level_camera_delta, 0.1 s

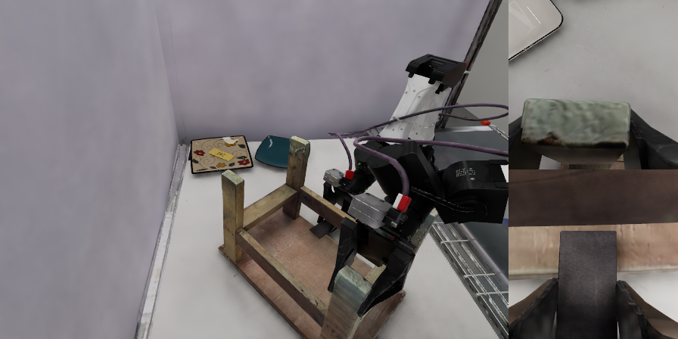R 192 607 544, -72 43 -54, -61 -2 79, 37. L 137 415 233, -69 32 -65, -68 2 73, 48. Camera 644, 0 61 79, 100 0 0

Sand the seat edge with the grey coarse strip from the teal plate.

R477508540494517493463 L500500500500500500457
